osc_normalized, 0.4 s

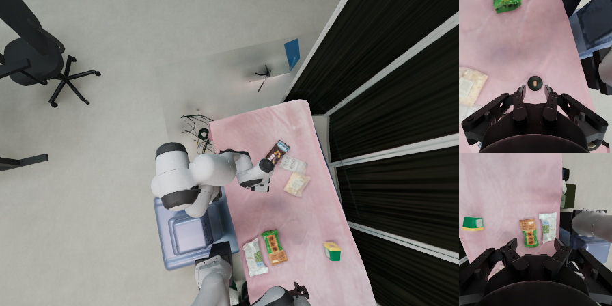R 321 -249 314, -2 0 -100, -100 0 2, 85. L 310 237 122, -3 -21 -98, -97 23 -2, 45. Camera 140 240 1273, 3 18 -98, 99 -17 0

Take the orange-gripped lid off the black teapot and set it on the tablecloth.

[0.000, 0.000, 0.000, 0.000, 0.000, 0.000, -1.00, 0.004, -0.002, -0.001, 0.002, 0.003, -0.003, -0.05]
